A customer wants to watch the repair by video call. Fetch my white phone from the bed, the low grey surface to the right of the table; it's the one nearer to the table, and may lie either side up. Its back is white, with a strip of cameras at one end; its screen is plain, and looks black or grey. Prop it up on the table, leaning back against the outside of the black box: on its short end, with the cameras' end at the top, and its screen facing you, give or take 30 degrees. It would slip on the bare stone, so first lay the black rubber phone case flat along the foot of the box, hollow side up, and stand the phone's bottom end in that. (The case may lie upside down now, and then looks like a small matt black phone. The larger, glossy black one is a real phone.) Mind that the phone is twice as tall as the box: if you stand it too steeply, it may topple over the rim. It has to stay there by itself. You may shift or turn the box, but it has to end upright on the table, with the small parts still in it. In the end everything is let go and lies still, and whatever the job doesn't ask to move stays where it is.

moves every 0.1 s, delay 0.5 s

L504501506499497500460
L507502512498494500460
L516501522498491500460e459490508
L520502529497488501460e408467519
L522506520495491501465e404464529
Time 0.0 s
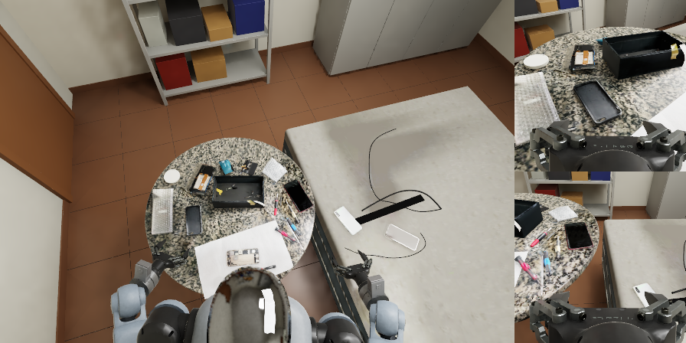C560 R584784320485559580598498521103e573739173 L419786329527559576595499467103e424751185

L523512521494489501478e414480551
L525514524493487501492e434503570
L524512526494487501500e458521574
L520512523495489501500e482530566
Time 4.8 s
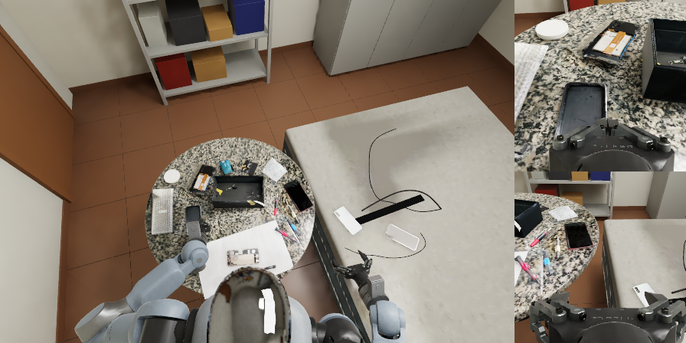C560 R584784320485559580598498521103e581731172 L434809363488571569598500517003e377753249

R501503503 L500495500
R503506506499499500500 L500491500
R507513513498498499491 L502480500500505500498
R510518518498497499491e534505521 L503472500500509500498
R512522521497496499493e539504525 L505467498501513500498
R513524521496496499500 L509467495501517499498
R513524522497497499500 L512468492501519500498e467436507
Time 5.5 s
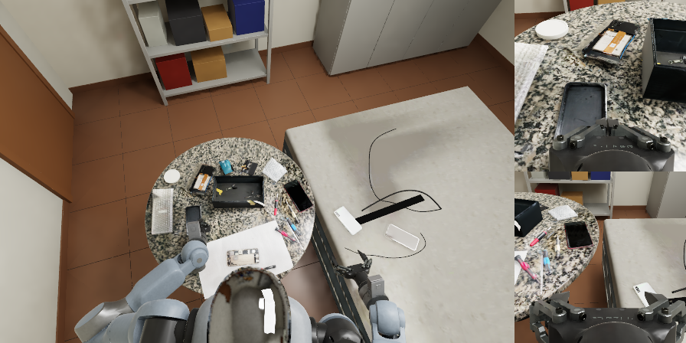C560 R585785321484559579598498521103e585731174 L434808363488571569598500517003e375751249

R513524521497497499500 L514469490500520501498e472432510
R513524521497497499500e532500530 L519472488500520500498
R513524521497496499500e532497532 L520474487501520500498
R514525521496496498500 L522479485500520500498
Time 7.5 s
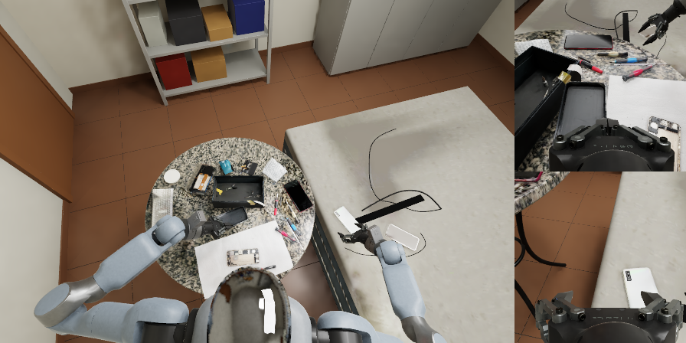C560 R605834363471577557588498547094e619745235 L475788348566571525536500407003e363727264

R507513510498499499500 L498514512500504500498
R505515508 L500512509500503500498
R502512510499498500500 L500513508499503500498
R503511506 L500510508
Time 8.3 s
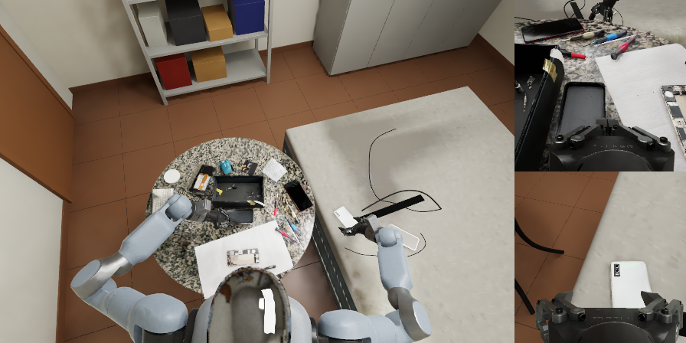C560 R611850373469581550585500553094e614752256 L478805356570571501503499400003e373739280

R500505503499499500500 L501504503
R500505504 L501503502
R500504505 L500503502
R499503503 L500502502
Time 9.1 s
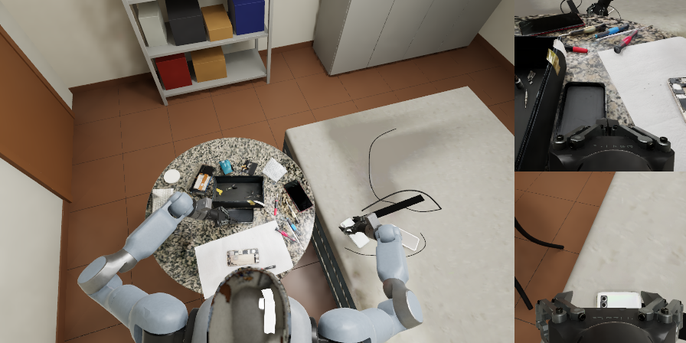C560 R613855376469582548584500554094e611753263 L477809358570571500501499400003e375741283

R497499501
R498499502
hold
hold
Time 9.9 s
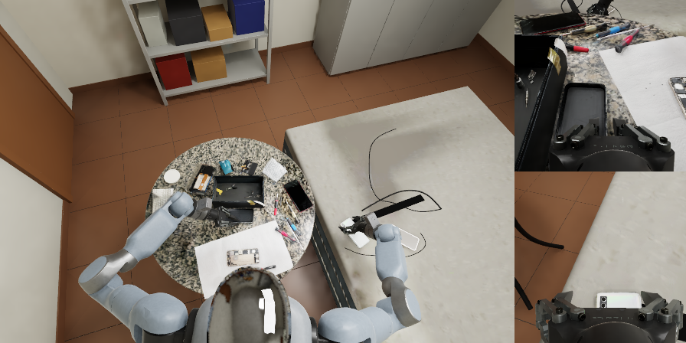C560 R612855377468582548584500555094e610754265 L478809359570571501502499400020e376741283

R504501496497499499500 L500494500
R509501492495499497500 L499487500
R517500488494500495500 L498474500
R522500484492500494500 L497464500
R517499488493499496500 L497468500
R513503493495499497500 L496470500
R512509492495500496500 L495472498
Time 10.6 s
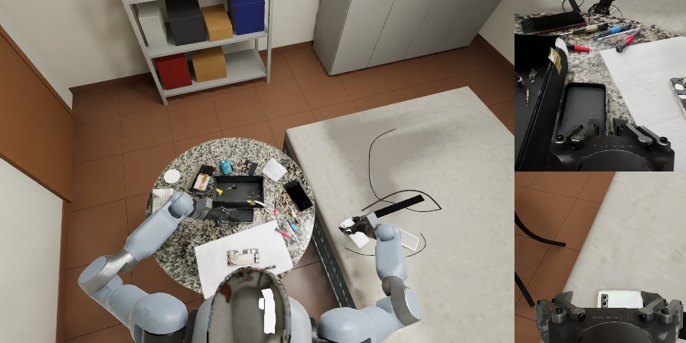C560 R614856375469584545583501555094e611753265 L477807359570571501503499400020e375740283

R510510492496501497500 L495472501
R506507496497500498500 L497478499
R505504498 L499487499
R501506501 L500491499
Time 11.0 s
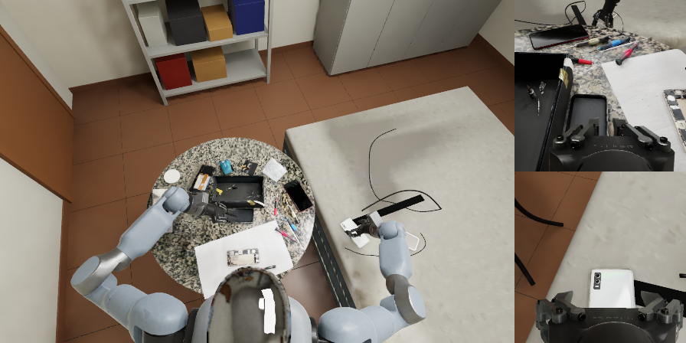C560 R621857370475590536583501556094e612750266 L475796359570571501503498400021e372736282

R500510501 L500492498
R499511500 L499491499
R501508501499500499500 L499493498
R502506501 L500494498
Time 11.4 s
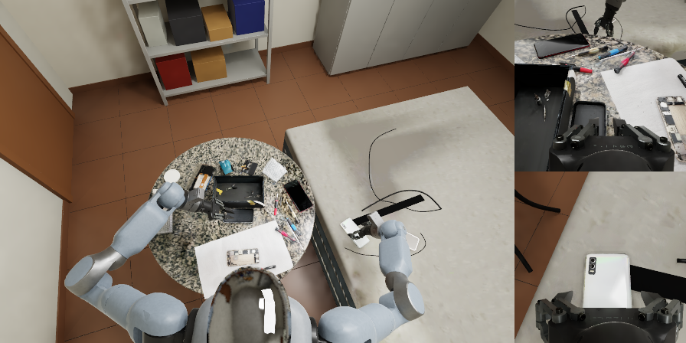C560 R624860368478592532583500556094e612750269 L473788359570571502503499400021e371733282

R500505503 L500494498
R501505501 L501495499
R501505501 L501496499
R501505502 L501497498
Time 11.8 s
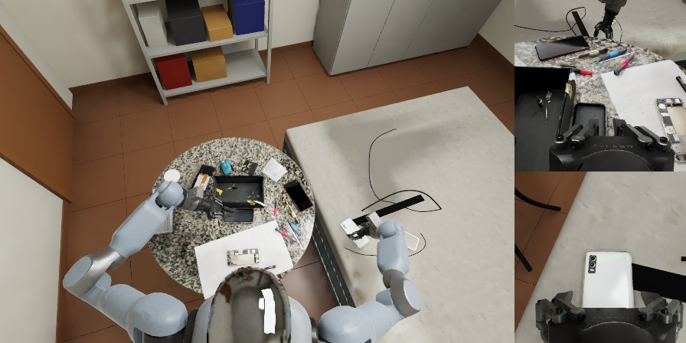C560 R624863368478593531583501556094e610751271 L473786359570571501503499400021e370732282

R500504502 L501497498
R500501501500501500464 L501498499
R501500501500501500464 L501498499
R498502499500500500473 L501498499
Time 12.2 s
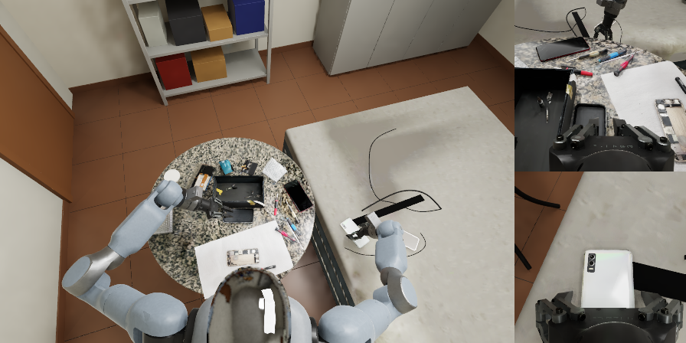C560 R624866368479593530583501556094e608752274 L472785359570571502503499400021e370732282

R496504497500499500484
R496504497500499500484
R498504497499500500484
R498504496
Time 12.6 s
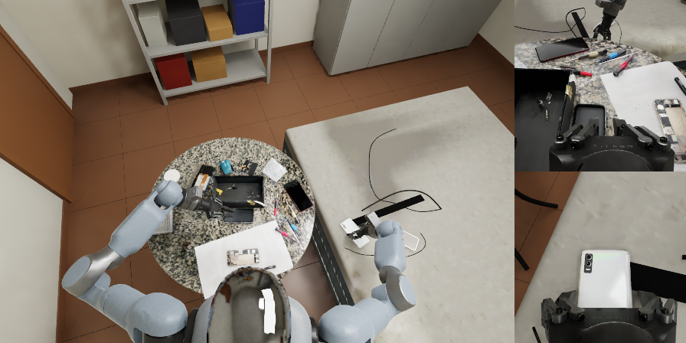C560 R625866369480593531584500555075e608752275 L472784359570571501503499400021e370732282

R499504496
R498504496
R499504496
R499504496
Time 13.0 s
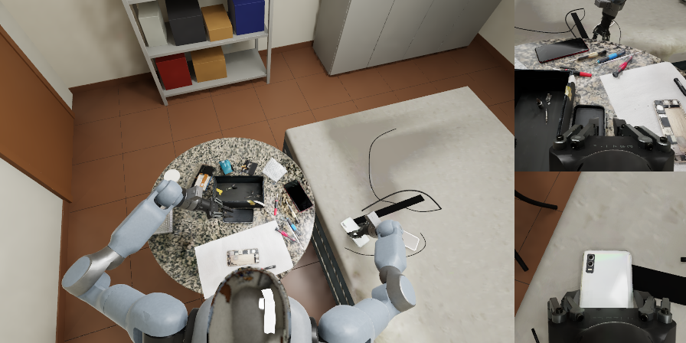C560 R624866369479593532583500555075e608752274 L473784359570571501502499400021e370732282

R499504496
R499504496
R499504496
R498499496 L503499502499500500540
R498494496 L505497503498500499540
R494480499501499504490 L509496506495499498540
R491467503502499508490 L512496507493499498540
R495471507502500506490 L509497506495499498532
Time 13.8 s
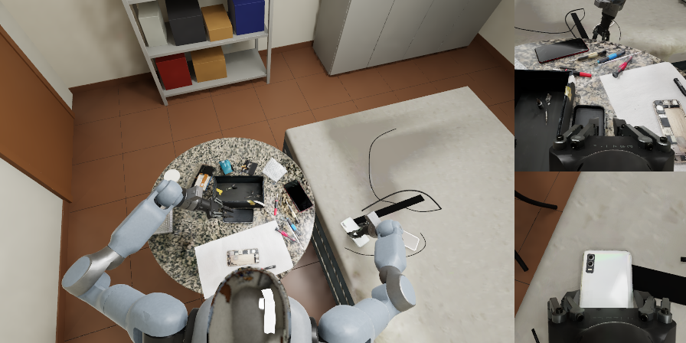C560 R624866370479593531583500555075e608752274 L473784359570571501502499400021e370732283

R490473507503500507490 L507498506495499498519
R483469506503499510490 L508497506494499499506e506496514
R485464506503499511490 L512496507494499498500e506494516
R490474506502500507490 L506499507497499499500
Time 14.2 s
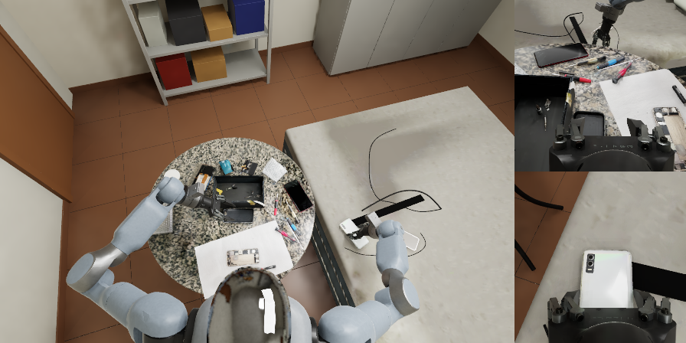C560 R622860367474592530583505556075e611751271 L477781360572569497502493400075e372733286

R488476505502500507490 L506500506496498499500
R481470505503499511490 L508498506495498499500
R481465506503500512490 L511497506494499498500
R489474506502500508490 L507498505496499499500e503492511
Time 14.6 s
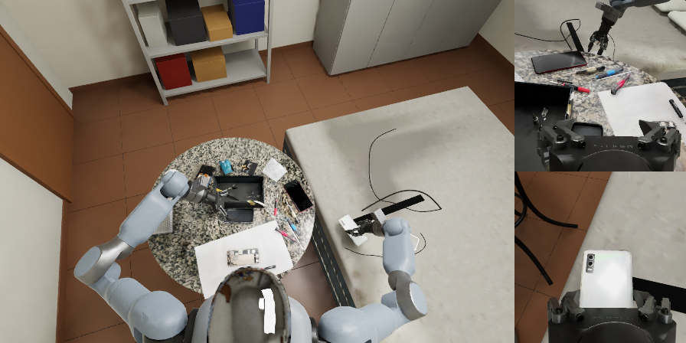C560 R616849368462587532581515557075e614748268 L481779362575566492502486401093e376734291

R486476505502499508490 L507499505496499499500e502489511
R481470506503500510490 L507498506495499499500
R480465507504500512490 L510498507494499499500
R486475505503499508490 L507499505496499499500
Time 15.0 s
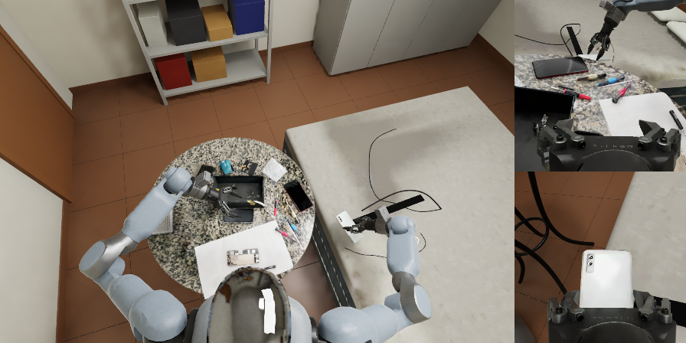C560 R609838369451580533578525557075e615747267 L485777364577563489502481402093e378733295

R486476505502499508490 L508499505496499499500
R481469505502500511490 L509498505494499499500e505491512
R479465507503500512490 L512497505494499498500e506488514
R485475505503499508490 L505501506497499500500
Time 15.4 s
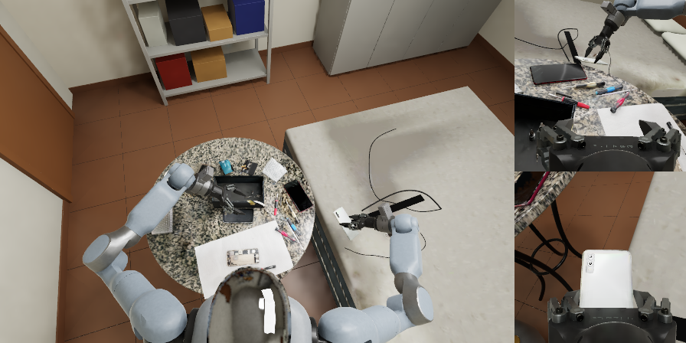C560 R602828370439572534573534558075e616746266 L489775366578560486502474403093e380732300

R484477505503499508490 L507501505496499499500
R479471505503500511490e504495498 L510498505495499498500
R475467506503499512490e504495498 L512498505494499498500e508493512
R485479502501499507490 L507499504496499499500e503488510
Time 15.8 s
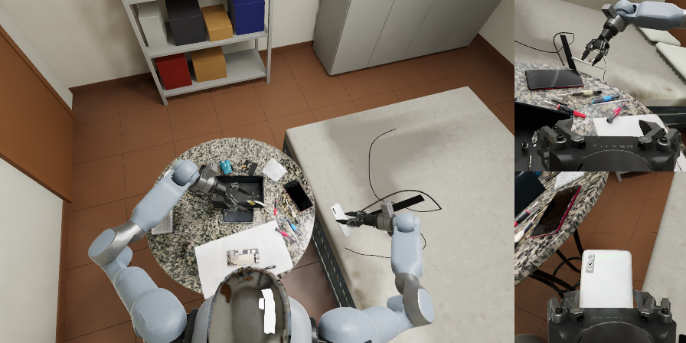C560 R595818371430562534568544559075e616746265 L493773368580557482502467405093e383731304

R483476505502499508490 L506501506497499500500
R478470505503499511490 L510499505495499499500
R474467505503499512490 L513499504494499499500
R482477504502499508490e504495499 L507501504496499499500e505491508
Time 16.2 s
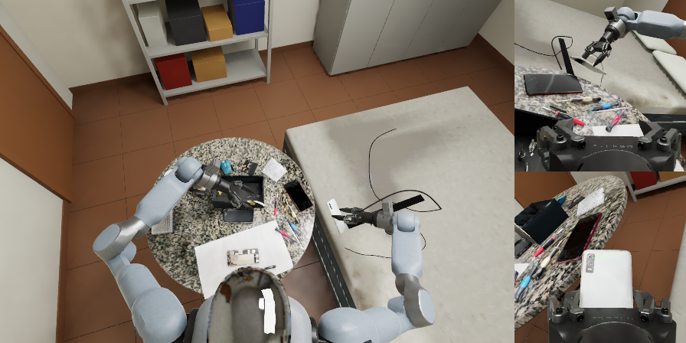C560 R587809372422551535561551561075e616746264 L498772369583552479501461408093e386730308

R482476504503499509490e505494500 L507500504496499499500e504488509
R480474504503499510490 L508501505495498500500
R475470504503499511490 L512499505494499499500
R480477503502499508490 L508501504496499499500
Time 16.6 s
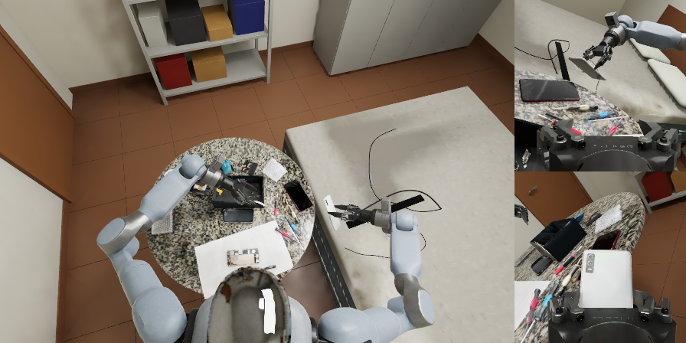C560 R579800373415539535553558562075e616746264 L502770371584550477501456410093e389727312

R481477504502499509490 L508501504496499499500e506492508
R477472505503500511490e501499500 L510500504495499499500e507490509
R472470504503499512490e501499499 L512501504495499499500
R481481501502499507490 L507502504496499499500
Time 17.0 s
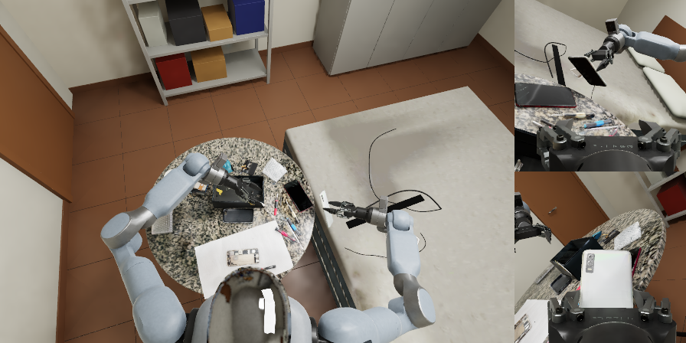C560 R572792374411528535545563564075e617746264 L506769372585546475501451413093e391725315

R480479503502499509490 L507503503496499500500
R475475504502499511490 L511501503495499499500e508492508
R470472504503499512490e495506502 L514500502494499498500e510490510
R480479503503500509490e500500502 L507504503496499500500
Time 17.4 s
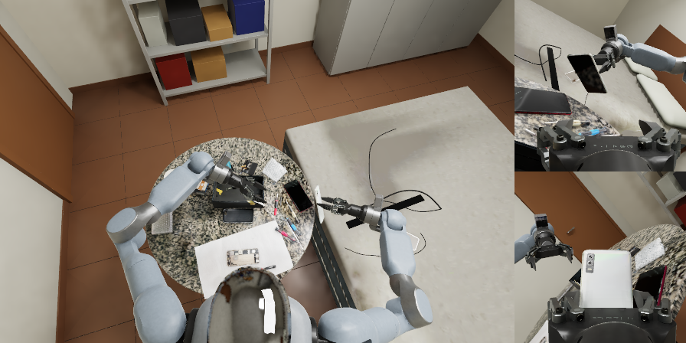C560 R562781375407513535534568565075e615748264 L511767373587541472499445416093e395724319

R478483501502499508490 L507503503496499500500
R475481504502499509490 L510502502495499499500
R472480503503499510490 L511502501495499499500e509495507
R479484503502500509490 L508502502496499499500e506491506
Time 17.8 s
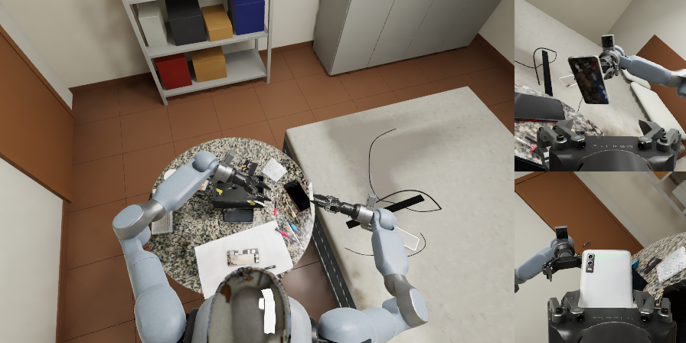C560 R553773376406498534523571567075e613750264 L516767373588536470498439421093e399723321

R489488502502500505490 L503503503
R491490502502500504490e501498504 L504503502498499500500
R491490502502500505490e501498504 L506502501
R489492501501499504490 L507503500497499500500e506493505
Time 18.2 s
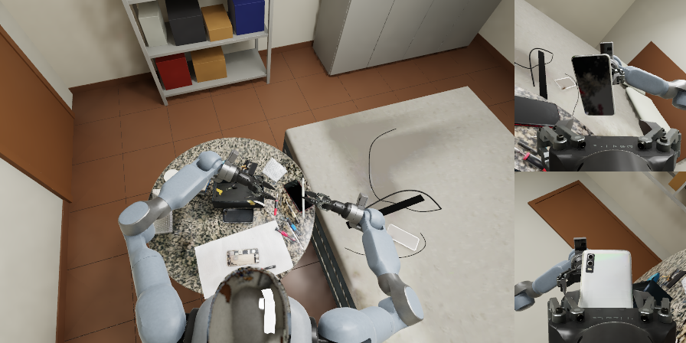C560 R543768376407487533514572568075e611753265 L520766373589532468497434425093e402722324

R491491502501500503490 L505502501497499500500e506490506
R493492502501500503490 L502505502
R494492501501500503490 L502503502499500500500
R496493501501500503490 L503502502
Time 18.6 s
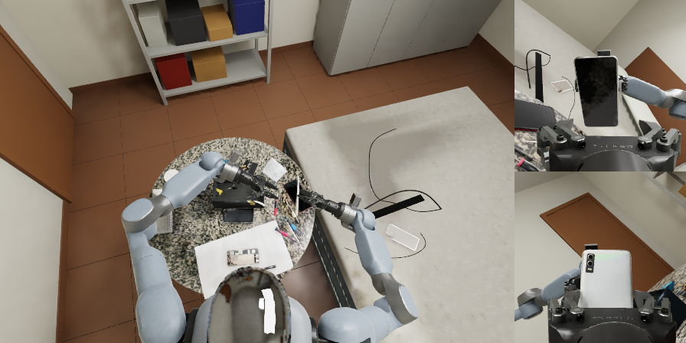C560 R538765376408480533509572569075e608755266 L522766374590530468497433426093e404720325

R498494501e502497503 L502503501e504492504
R498494502e503496504 L502503501498499500500e504490504
R499495502 L503504501
R500494502 L502504501
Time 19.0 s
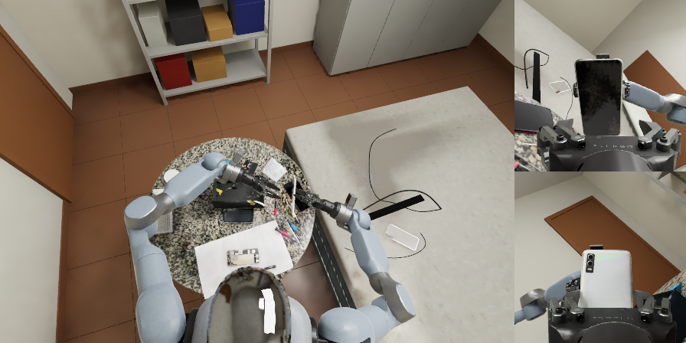C560 R535764377408477532506572569075e608756267 L524766374590529468496431428093e406718327

R500494501 L500503502
R501494501 L499503502
R501494501 L500503501
R501496501 L500502501
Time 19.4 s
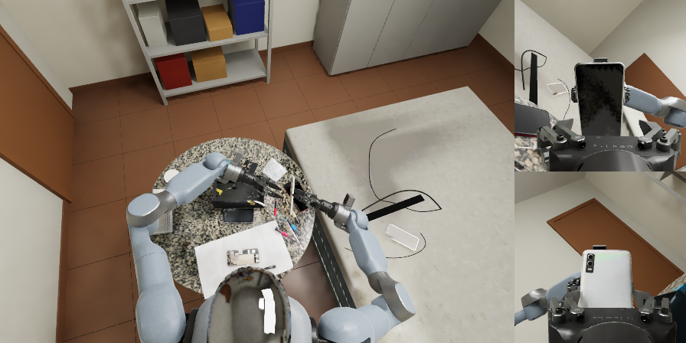C560 R533764377409475532505572569075e607755267 L526766374591527467496429429093e407716328

R500497500 L500502501
L499502501
hold
hold
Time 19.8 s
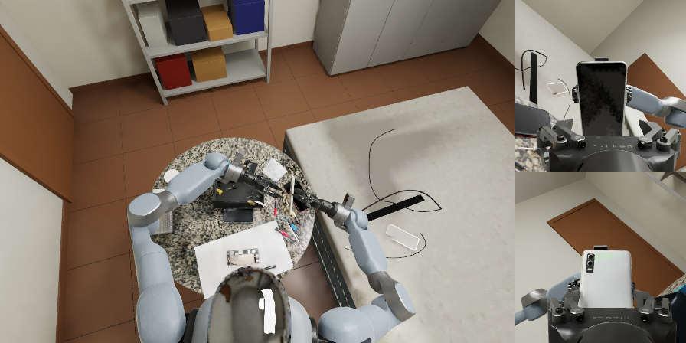C560 R533763377409475532505572569075e608755267 L526766374591527468496429429093e408716328

hold
L506502498499500500500
L513503496
L516503494498500499500
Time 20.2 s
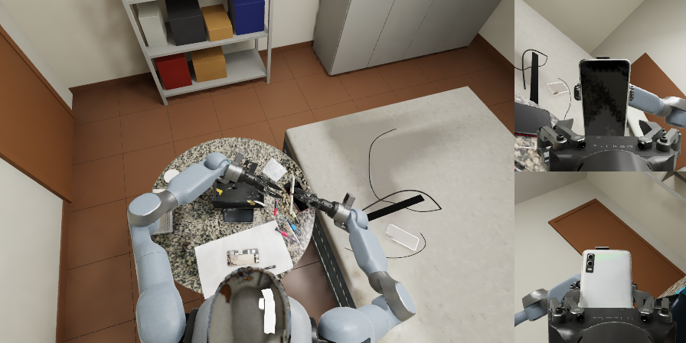C560 R533762377409474532504572570075e608755267 L526766374591527468496429429093e408716328

L513501495
L510502496e507494504
L509500497e507491505
L507502497
L506501497
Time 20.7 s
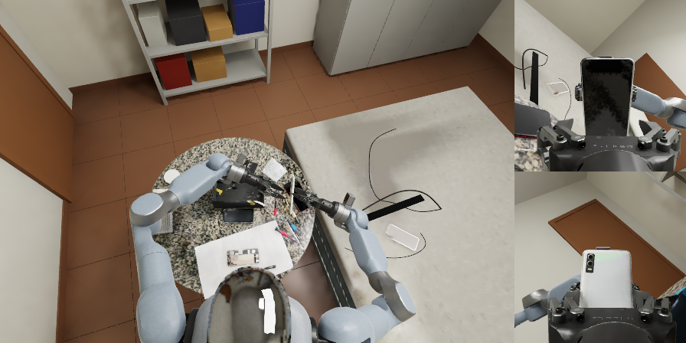C560 R533762377409474532504572570075e608755267 L530767374591527468496429430093e410717329

Re503495504 L504500497
Re504495504 L505500496
L506500496e506493504
L506500496e507491504
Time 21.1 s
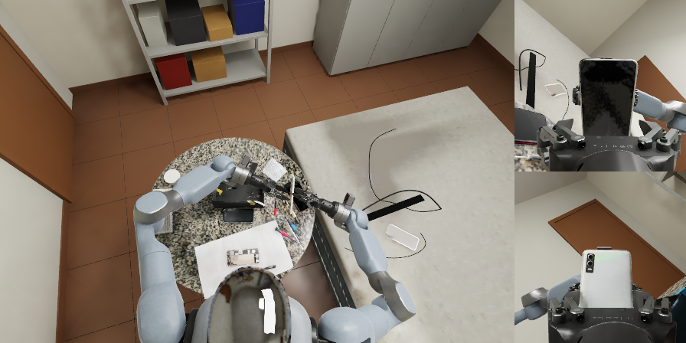C560 R533762377409474532504572570075e608755267 L533768373591526468496428431093e412716330

L503501497500501501465
L501500499499501500465
L500500499499500500474
L500500499500500500484
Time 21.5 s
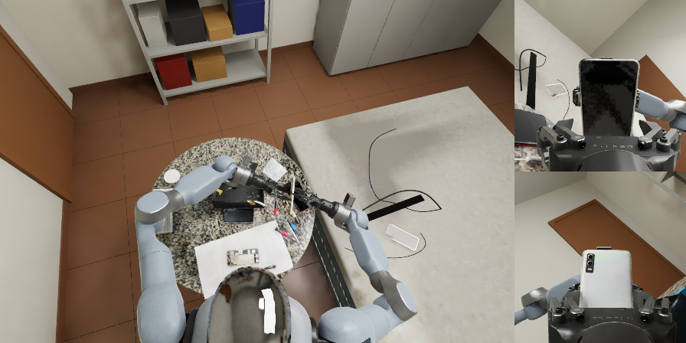C560 R534762377409474532505572570075e609754267 L535768372591525468496428431093e413715331

L500500499500500500484
L500499499500500500484
hold
hold
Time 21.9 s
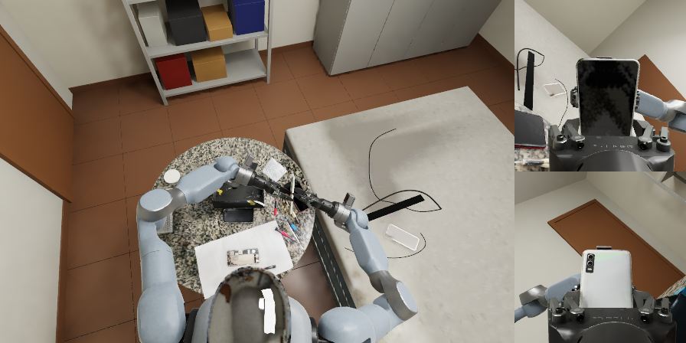C560 R534762377409475532505572569075e609754268 L536769372591526467496428431075e414714332

hold
hold
R501500501501500501520
R501500501501500501520
